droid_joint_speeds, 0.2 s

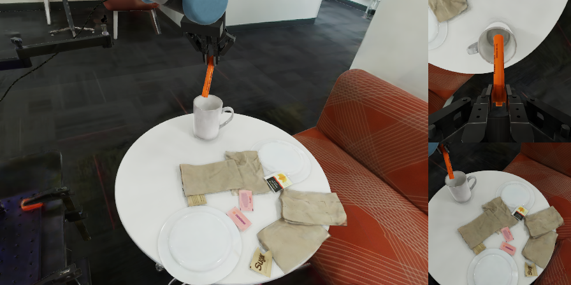R joints -174 -68 92 -127 -79 137, 647 247 254, 20 22 -96, -77 64 -1, 16. Camera 329 -390 577, 36 65 -67, 90 -42 8

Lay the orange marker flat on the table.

[0.21, -0.01, -0.09, 0.86, -0.86, -0.24, 0.99]
